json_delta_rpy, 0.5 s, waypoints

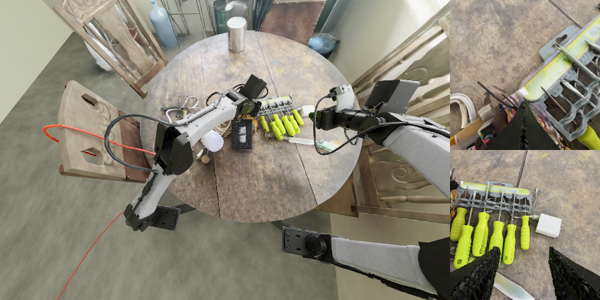R 467 -299 131, 64 31 -70, 43 -90 -1, 59. L 545 -47 46, 59 -21 -78, -37 -93 -3, 0. Camera 122 -20 589, 32 12 -94, 14 -99 -8

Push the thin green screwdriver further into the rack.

{"right": {"position": {"x": 0.0, "y": 0.0, "z": 0.1}, "grip": 0.64}, "left": {"position": {"x": 16.4, "y": -14.8, "z": 59.2}, "rotation": {"roll": -5.1, "pitch": -8.5, "yaw": 0.7}}}
